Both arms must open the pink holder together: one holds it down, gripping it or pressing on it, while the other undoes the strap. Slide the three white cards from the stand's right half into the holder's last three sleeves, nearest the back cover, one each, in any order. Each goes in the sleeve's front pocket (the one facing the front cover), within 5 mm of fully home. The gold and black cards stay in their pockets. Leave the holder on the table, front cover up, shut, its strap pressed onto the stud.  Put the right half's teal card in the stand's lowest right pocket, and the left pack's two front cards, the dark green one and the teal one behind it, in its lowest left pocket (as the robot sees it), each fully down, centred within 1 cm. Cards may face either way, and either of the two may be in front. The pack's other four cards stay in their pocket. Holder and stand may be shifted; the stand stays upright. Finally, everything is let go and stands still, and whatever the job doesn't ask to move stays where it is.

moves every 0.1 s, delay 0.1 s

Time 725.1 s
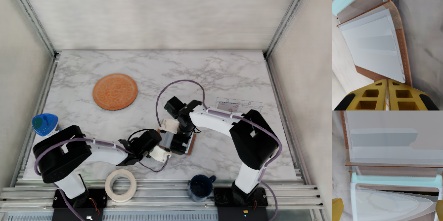C559 R520733353489599501531503595093 L496736359534572560452568444000

R483492513505499508500 L493515488494502505500
R485493511504500507500 L493515488494502505500
R486493509504501506500 L493515488494502505500
R487493508503501505500 L493515488494502505500
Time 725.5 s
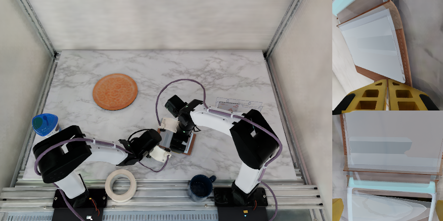C559 R518732355484599503529502596093 L496736359534572560452568444000

R497497503 L493515488494502505500
R505502497499502497500 L493515488494502505500
R508504495498502496500 L493515488494502505500
R508504495498501496500 L493515488494502505500
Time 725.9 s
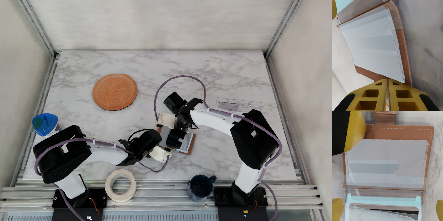C559 R514730358478597507530500595093 L496736359534572560452568444000

R508504495498501496500 L493515488494502505500
R507503496499500497500 L493515488494502505500
R507503496499500497500 L493515488494502505500
R506503497499500497500 L493515488494502505500
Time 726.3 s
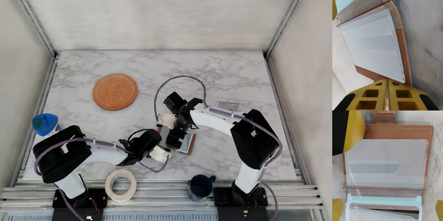C559 R514730358478597507530500595093 L496736359534572560452568444000

R506503497 L493515488494502505500
R505503497 L493515488494502505500
R503502498 L493515488494502505500
R502502498 L493515488494502505500
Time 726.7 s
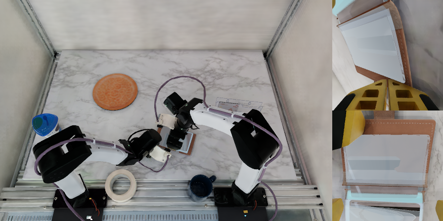C559 R515731358480598506531500595093 L496736359534572560452568444000

R501501499 L493515488494502505500
L493515488494502505500
L493515488494502505500
L493515488494502505500
L496509493497501503500
L498503499501500501500
L497499496
L496495494
L495495490501506502500
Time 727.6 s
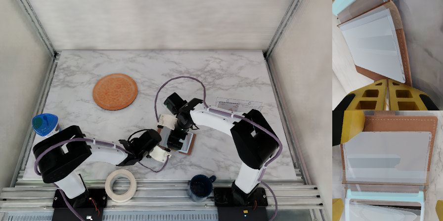C559 R516731357480598506531500595093 L496736359534572560453569445000

L493495486501512501500
L494495489501511501500
L497495495501508501500
L501497499501504501500
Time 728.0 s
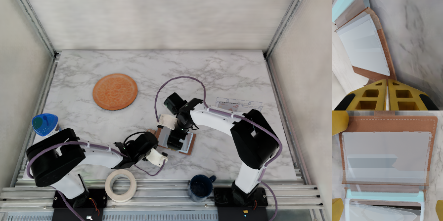C559 R516731357480598506531500595093 L495736355538573557448568448000

L501499500501503500500
L501501500
L499504500
L499506498499502501500
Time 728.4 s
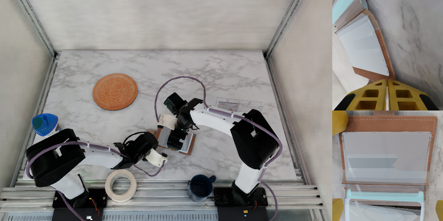C559 R516731357480598506531500595093 L495736355539572557447568449000

L498508496497503503500
L496510494496503504500
L495512493495503504500
L495513491494504505500
L494515489493504505500
L494515489493504505500
L494515489493504505500
L494515490493504505500
L494515489493504505500
L494515489493504505500
L494515489493504505500
L494515489493504505500
L494515489493504505500
R499502499501500502500 L494515489493504505500
R498503498502500505500 L494515489493504505500
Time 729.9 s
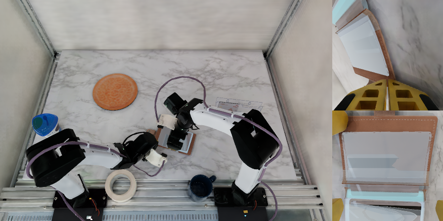C559 R516731357481598506531501595093 L495736355539572557448569450000

R497504497502500507500 L494515489493504505500
R492500500504500511500 L494515489493504506500
R490495502504500510500 L494515489493504506500
R491493502503500508500 L494515489493504505500
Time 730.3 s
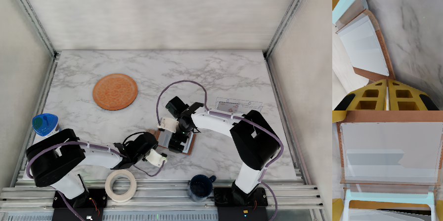C559 R517735355479598506530501595093 L495736355539572557448569450000

R493494503502500506500 L494515490493504505500
R495496502501500505500 L494515490493504506500
R495498502500500504500 L494515489493504506500
R495500502500500503500 L494515489493504505500
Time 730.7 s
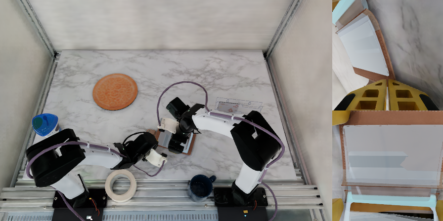C559 R516735355477597506530501595093 L495736355539572557448569450000

R495501502 L494515490493504505500
R495503502499500502500 L494515490493504506500
R495503502 L494515489493504506500
R496503502 L494515489493504506500
R496502502 L494515490493504506500
R496501503 L494515490493504506500
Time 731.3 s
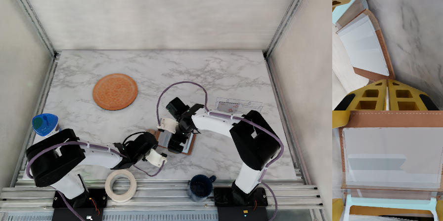C559 R516735355476597506530501595093 L495736355539572557448569450000

R496501502 L494515490493504506500
R497501503 L494515489493504506500
R497501502 L494515489493504506500
R498500501 L494515490493504506500
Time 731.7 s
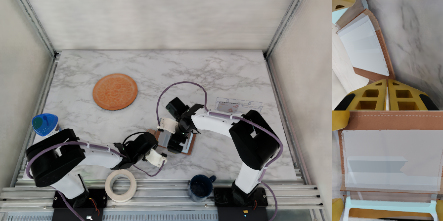C559 R515736356476597506530501595093 L495736355539572557448569450000

R498499500 L493515490493504506500
L493515490493504506500
L494515489493504506500
L494515489493504506500
L494515489493504506500
R499499501 L494515490493504506500
R498499502 L493515490493504506500
R497499502 L493515490493504506500
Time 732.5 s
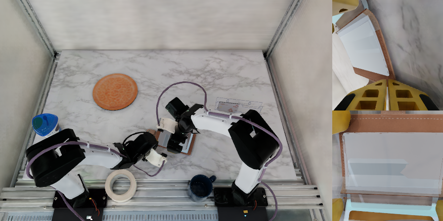C559 R515736356475597506530502595093 L495736355539572557448569450000

R497499502 L494515489493504506500
R498500502 L494515489493504506500
R499501502 L494515489493504506500
R500502502 L494515490493504506500
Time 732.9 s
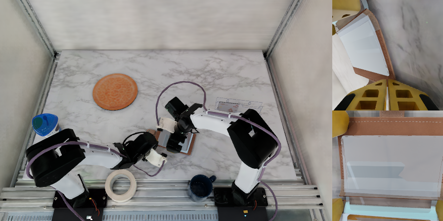C559 R514736356475597506530502595093 L495736355539572557448569450000

R500503502500501499500 L494515490493504506500
R500504501 L494515490493504506500
R500505501 L494515490493504506500
R501505500 L494515490493504506500
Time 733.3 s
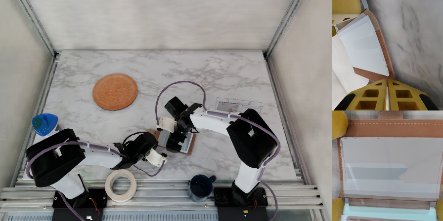C559 R514736356475597506530502595093 L495736355539572557448569450000

R501505501 L494515490493504506500
R502505501 L494515489493504506500
R502505500 L494515489493504506500
R501505500 L494515489493504506500
R502505500 L494515490493504506500
R503505499 L493515490493504506500
R503505499 L494515490493504506500
R503506499 L494515489493504506500
R504506499500501498500 L494515489493504506500
R504506499501501497500 L494515490493504506500
R504507499502501497500 L493515490493504506500
R505507498503501497500 L494515490493504506500
R505507498503501497500 L494515489493504506500
R506507498503501497500 L494515489493504506500
R506507497502501497500 L494515490493504506500
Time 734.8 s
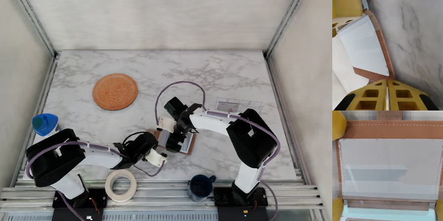C559 R514736357475597507530501595093 L495736355539572557448569450000

R506507497502501497500 L494515490493504506500
R506506497502501497500 L494515490493504506500
R506506497501501497500 L494515489493504506500
R506506497501501497500 L494515489493504506500
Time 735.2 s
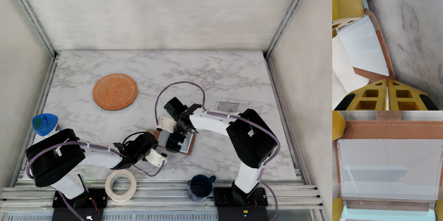C559 R514737357475597507530500595093 L495736355539572557448569450000

R506506497501501497500 L494515490493504506500
R506506497 L493515490493504506500
R506506497501501497500 L494515490493504506500
R506506497 L494515489493504506500
R507506496502500497500 L494515489493504506500
R507507496503501497500 L494515490493504506500
R507507495503501497500 L494515490493504506500
R508507495504501497500 L494515490493504506500
R508507495503500496500 L494515489493504506500
R507507495502500496500 L494515489493504506500
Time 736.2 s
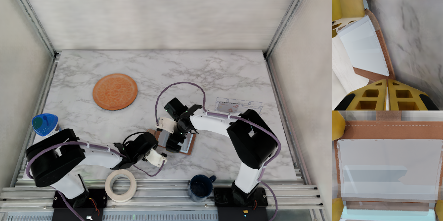C559 R514737357475596509530500595093 L495736355539572557448569450000

R507507495502500496500 L494515490493504506500
R507507495502500496500 L494515490493504506500
R507507494502500496500 L494515490493504506500
R507507495502500496500 L494515489493504506500
R507507495502500496500 L494515489493504506500
R507507494502500496500 L494515490493504506500
R507507495502500496500 L493515490493504506500
R507507495502500496500 L493515490493504506500
R507507495502500496500 L494515489493504506500
R507507495502500496500 L494515489493504506500
R507507495502500496500 L494515489493504506500
R507507494502500496500 L494515490493504506500
R507507495502500496500 L493515490493504506500
R507507495502500496500 L494515490493504506500
R507507494502500496493 L494515489493504506500
R507507495502500496493 L494515489493504506500
R508507494502500496495 L494515489493504506500
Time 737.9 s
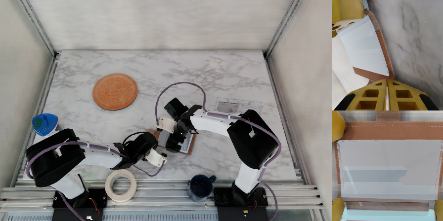C559 R513737357474596509531500595089 L495736355539572557448569450000

R509507496502500496500 L493515490493504506500
R509507496502500496500 L493515490493504506500
R509507496502500496500 L494515490493504506500
R509507496502500496500 L494515489493504506500
R509507496502500496500 L494515489493504506500
R509507496502500496500 L494515490493504506500
R509507496502500496500 L493515490493504506500
R509507496502500496500 L494515490493504506500
R509507496502500496495 L494515489493504506500
R509507496502500496495 L494515489493504506500
R509507496502500496500 L494515489493504506500
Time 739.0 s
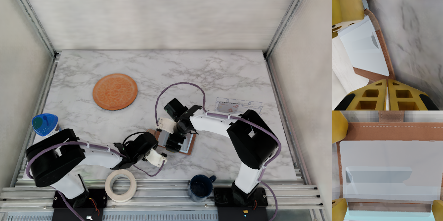C559 R513737356474596508531500595085 L495736355539572557448569450000

R509507496502500496500 L494515490493504506500
R509507496502500496500 L493515490493504506500
R509507496502500496506 L493515490493504506500
R509507496502500496500 L494515489493504506500
R509507496502500496500 L494515489493504506500
R509507496502500496500 L494515489493504506500
R509507496502500496500 L493515490493504506500
R509507496502500496500 L493515490493504506500
R509507496502500496500 L494515490494504506500
R509507496502500496500 L494515489493504506500
R509507496502500496500 L494515489493504506500
R509507496502500496500 L493515490494504506500
R509507496502500496500 L493515490493504506500
R509507496502500496500 L493515490493504506500
R509507496502500496500 L493515490493504506500
R509507496502500496500 L494515489493504506500
R509507496502500496500 L494515489493504506500
R507506497502500496500 L494515489493504506500
R506504498502500497500 L494515490494504506500
R504503498 L493515490493504506500
R503501499501500498500 L493515490493504506500
R502500500 L493515490493504506500
R500499501501500499500 L494515489493504506500
R499499502 L494515489493504506500
R497499502 L494515489493504506500
R496499502 L494515490494504506500
R495499502 L494515490493504506500
R495499502 L493515490493504506500
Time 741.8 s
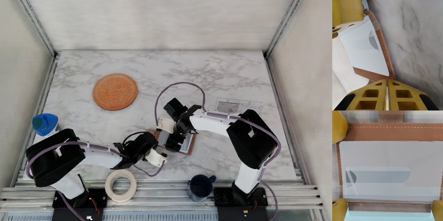C559 R513737357474596508531500595084 L495736355539572557448569450000

R493499503 L493515490493504506500
R492499503 L494515490493504506500
R491499503 L494515489493504506500
R491499503 L494515489493504506500
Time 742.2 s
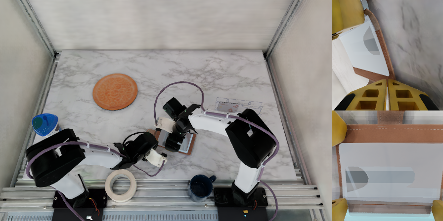C559 R513737357476597508531500595084 L495736355539572557448569450000

R490499503 L494515489493504506500
R491499503503500502500 L493515490493504506500
R492499503503500502500 L493515490493504506500
R492499503503499502500 L494515490493504506500
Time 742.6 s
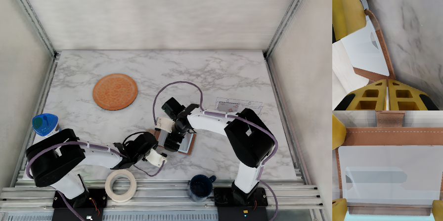C559 R512737357476597508531500595084 L495736355539572557448569450000

R492499503502499502500 L494515489493504506500
R492499503503499502500 L494515489493504506500
R492499503502499502500 L494515490494504506500
R492499503502499502500 L493515490493504506500
R492499503502499502500 L493515490493504506500
R492498503503499502500 L493515490494504506500
R491498503503499502500 L494515489494504506500
R491498503503499502500 L494515489493504506500
R490497503503499502500 L493515490493504506500
R490497504503499503500 L493515491494503506500
R490497504503499503500 L493515490493504506500
R490496504503499503500 L494515490493504506500
R489496504503499503500 L493515490493504506500
R490496504503499503500 L494515489494504506500
R490496504503499503500 L494515489493504506500
R490496504503499503500 L493515490493504506500
R490496504503500503500 L493515491494503506500
R490496504503500503500 L493515490493504506500
R490496504503499503500 L494515490493504506500
R490496504503499503500 L493515490494504506500
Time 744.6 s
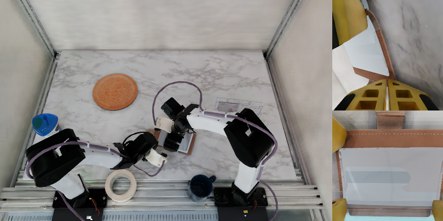C559 R512737357476597508532500595084 L495736355539572557448569450000

R491496504503499503500 L494515489493504506500
R495497502502500501514 L494515490493504506500
R500499500500500500500 L493515490493504506500
L493515490493504506500
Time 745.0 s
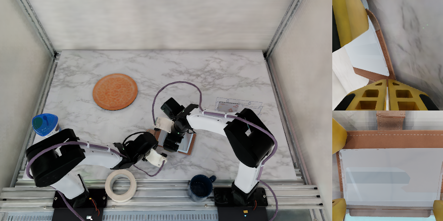C559 R511737357476597508532500595090 L495736355539572557448569450000

R502499502 L494515489493504506500
R502499502 L494515489493504506500
R502499502 L494515489494504506500
R501499502 L493515490494504506500
R502499502 L493515490493504506500
R504498502 L493515491493503506500
R506497501501500500500 L493515490493504506500
R507496499 L494515489494504506500
R509496498 L494515490494504506500
R512497497 L494515490493504506500
R514497497 L493515491493503506500
R514498497 L493515490493504506500
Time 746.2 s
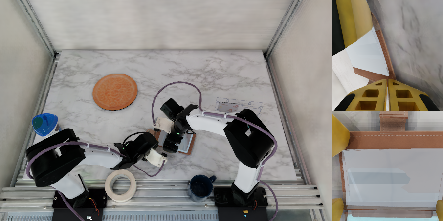C559 R511737357476597508532500595093 L495736355539572557448569450000

R513499496 L494515490494504506500
R513501496499500498500 L494515490494504506500
R513502496 L494515489493504506500
R513502496 L493515490493504506500
